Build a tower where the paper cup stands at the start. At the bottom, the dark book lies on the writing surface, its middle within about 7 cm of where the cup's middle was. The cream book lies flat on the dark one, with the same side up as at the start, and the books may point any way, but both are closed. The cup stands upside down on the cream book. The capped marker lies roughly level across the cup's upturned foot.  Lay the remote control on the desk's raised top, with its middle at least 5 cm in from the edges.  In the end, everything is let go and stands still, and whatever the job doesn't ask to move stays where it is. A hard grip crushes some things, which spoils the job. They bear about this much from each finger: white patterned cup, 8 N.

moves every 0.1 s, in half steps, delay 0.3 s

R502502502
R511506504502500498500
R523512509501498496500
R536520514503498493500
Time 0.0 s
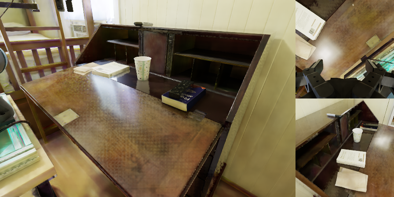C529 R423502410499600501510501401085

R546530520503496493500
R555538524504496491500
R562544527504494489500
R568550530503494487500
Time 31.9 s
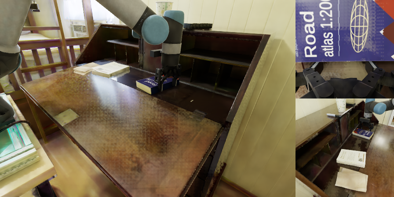C529 R524577406500600500575500566084

R480498529500490500500
R480498529500490500500
R478498530500488500500
R478498532502486500500
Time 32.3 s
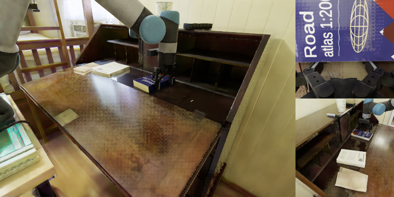C529 R520577411500600500572500570084

R480498531502484500500
R480498531500484500500
R480496531500484500500
R478498530500482500500
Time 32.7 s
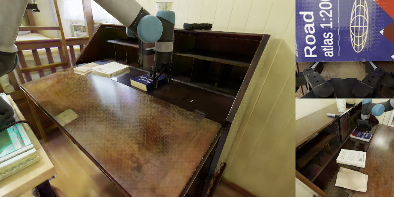C529 R517577415500600500566500575084

R478498530500480500500
R478498530500478500500
R478496532500476500500
R478498530502476500500
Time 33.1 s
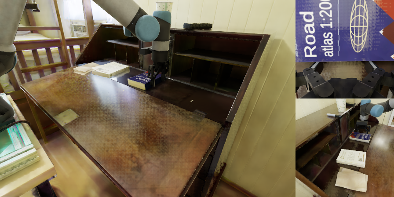C529 R514577420500600500560500580084

R480498529500476500500
R493492516500486500500
R507484505500494500500
R498448490502504500500
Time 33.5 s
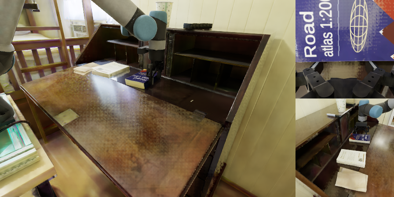C529 R510577425500600500546500589084

R480418486500508500500
R451400474500514500500
R435410466500520500500
R449446473502514500500
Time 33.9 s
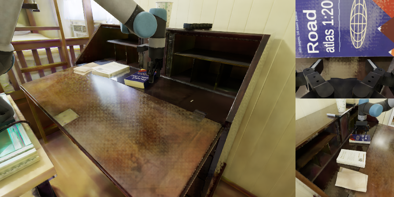C529 R509572425500600500544500590084

R477476489500506500500
hold
hold
hold
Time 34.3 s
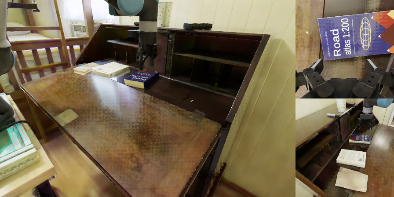C529 R500559420500600500552500586084

hold
R501500504502502500500
R500502510502504498500
R498504519503510495500
R496508526503514495500
R493510534505520495500
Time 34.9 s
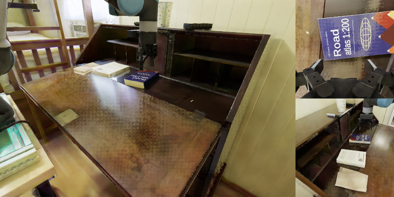C529 R500559421500600500552500586084

R491512543507524494500
R489514552508528492500
R487516558510532491500
R482516566512536491500
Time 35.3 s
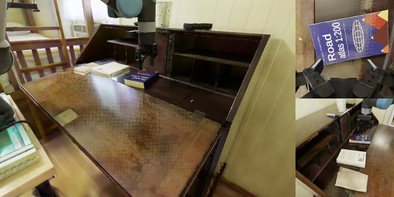C529 R500559425503600502558497581084

R477516571515538493500
R474516574517540494500
R472516576518542496500
R467516579520544496500
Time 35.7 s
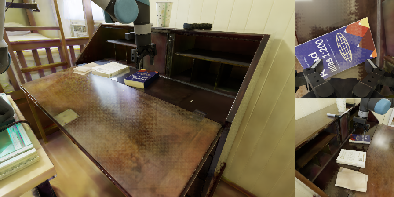C529 R498561436510599508574487566084

R463514580522544497500
R457514580524544499500
R455512580527544500500
R450510579527542502500
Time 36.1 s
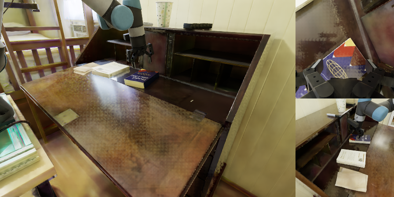C529 R493564450517597516588478542084

R448508577528542504500
R445506574528540506500
R442506571528540508500
R441504567528536508500
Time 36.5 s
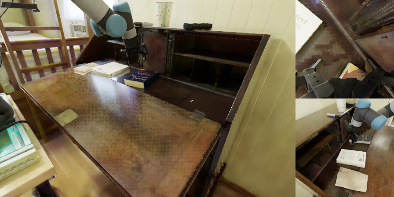C529 R485565464523594527596473512084

R442504562527534510500
R443502556525532511500
R444500552525530513500
R445500545523528513500
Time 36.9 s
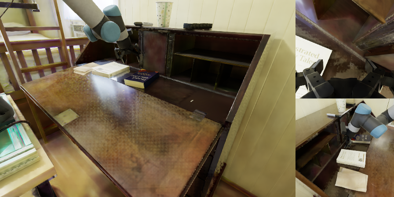C529 R475565477527589537596478484084

R450500540522524514500
R454500533519520512500
R461500527516516509500
R466502522512512508500
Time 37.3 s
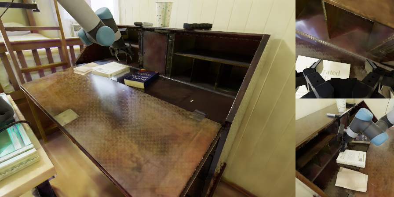C529 R466564486528585546593489464084

R475502516508510506500
R484502510505506505500
R493502504
R496504501
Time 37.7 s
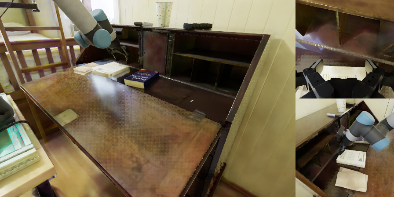C529 R459564491528581551589498454084

R498504498
R498504498
hold
hold
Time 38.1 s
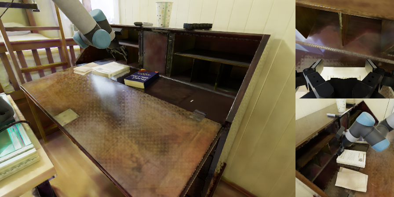C529 R458564492528581552588500453084

hold
R501512504491500504500
R504522509484500510500
R507530513480500511500
R509528512482500510500
R507528513487500505500
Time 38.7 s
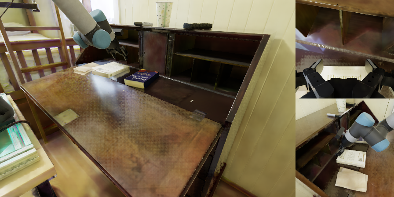C529 R458565492527583549588500453084

R507528515493500504500
R507528515
R510526516
R506520507
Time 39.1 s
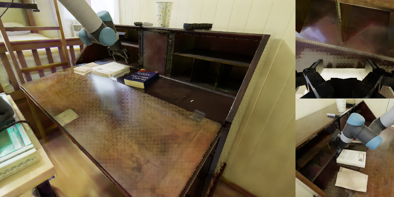C529 R459570494522589541588500452084

R500514500
R493506485498498500500
R487502478494496501500
R483500471491496504500
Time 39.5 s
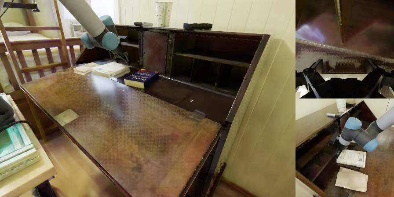C529 R460576496521589540588500453084

R483498471491496504500
R483498469491496504500
R483498469491496504500
R483500469491496504500
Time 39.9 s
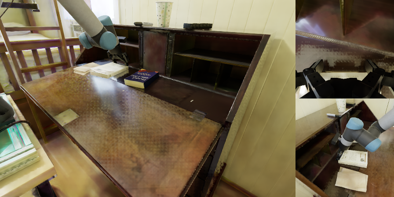C529 R457576492519591537589500454084

R483498471491496504500
R483498469493496504500
R485498469495498503500
R484498467497498503500
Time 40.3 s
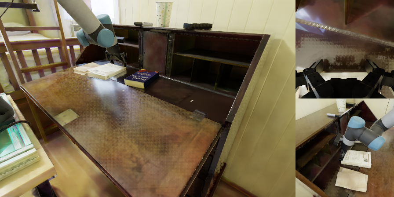C529 R455577488516593533590500456084

R485498469496498501500
R485496469496498501500
R487498468496498501500
R487496468496498501500
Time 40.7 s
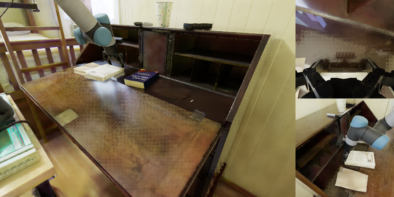C529 R451577482513595530591500458084

R487498468496498501500
R487496468496498501500
R487496468
R487496468496500501500
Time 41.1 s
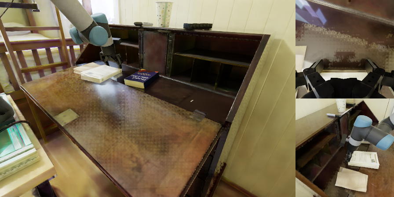C529 R448577477512595528591500459084

R489496468
R489496468497500503500
R488496466497500503500
R487496468
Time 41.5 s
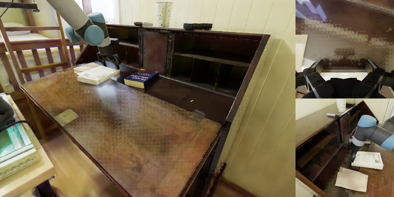C529 R446577472512596526592500460084

R489498468496500501500
R489498470
R489496468496500501500
R489496468
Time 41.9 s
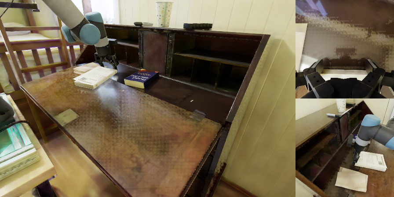C529 R443577466510597524592501460084

R491496467496500501500
R491496467
R489496468496500501500
R489496468
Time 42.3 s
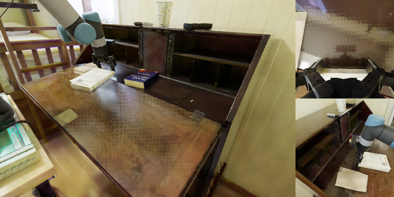C529 R441577460509597522592500460084

R491496469496502501500
R491498467
R491498469496502501500
R489500468
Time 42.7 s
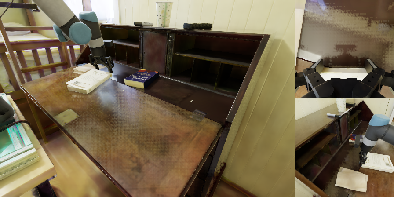C529 R438577455508598520592500460084

R491498469496502501500
R491500467
R491500467496502501500
R489502468496502501500
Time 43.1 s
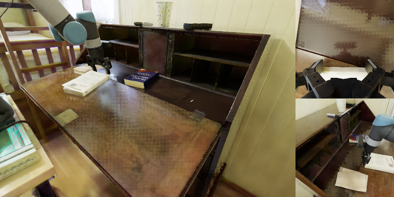C529 R436577449508598518591500459084

R489500468
R491502467496502501500
R491500467496504501500
R491502469
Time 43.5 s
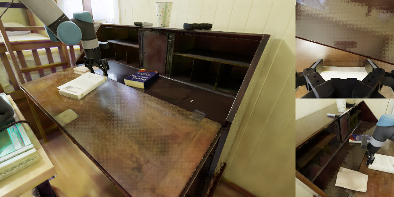C529 R434578444507599516591500458084

R489500468496504501500
R491502467
R491500467497504503500
R491502467497504503500
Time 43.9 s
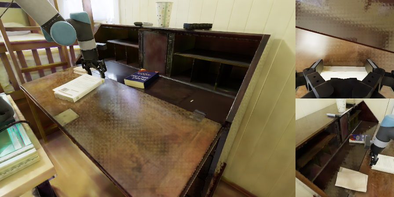C529 R432579438507599513590500456084

R491502467497506503500
R489502468
R489502468498504500500
R489500470496504501500
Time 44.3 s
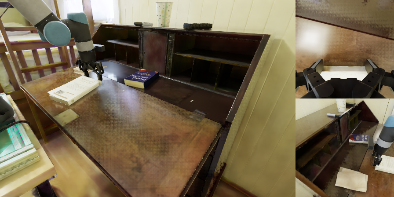C529 R430579433505599511589501454084

R491502469496506501500
R491502467496506501500
R491502467496506501500
R491500467496506501500
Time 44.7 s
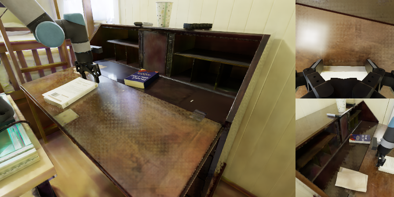C529 R428580427505599509588500452084

R491502469496506501500
R491502467496508501500
R489502468497508503500
R489502468498508502500
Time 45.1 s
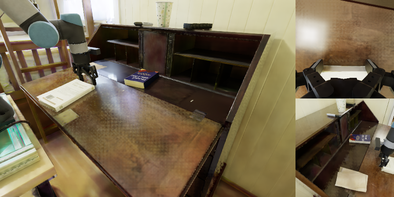C529 R426581422504600507586500449084

R489502468498508502500
R491502467498508500500
R491502467496510501500
R489504468496510501500
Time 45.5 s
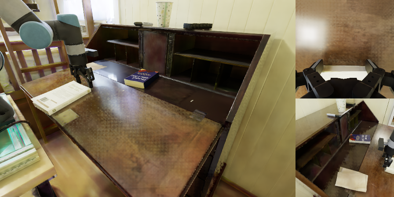C529 R424581416503600505583500445084

R489502468497510503500
R489502468497510503500
R491502467498510502500
R499494486
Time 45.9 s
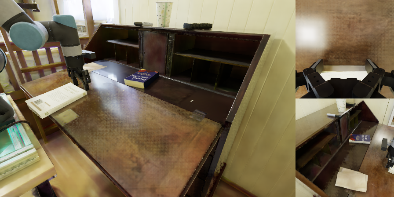C529 R422582411502600503580500440084

R509486504
R514446499502500502500
R513414477505498505500
R520394442510498510500
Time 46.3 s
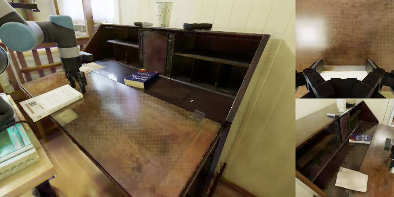C529 R420582406501600502577501436084

R526404424515498513500
R529410411518500514500
R527410412518500514500
R520440444512500509500
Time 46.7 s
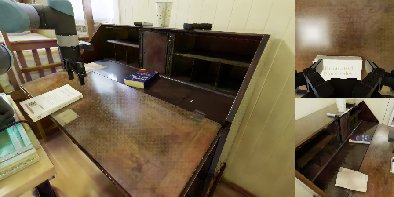C529 R422569401496600506577507437084

R511470475505498503500
R504496501
R502496500
R504496499
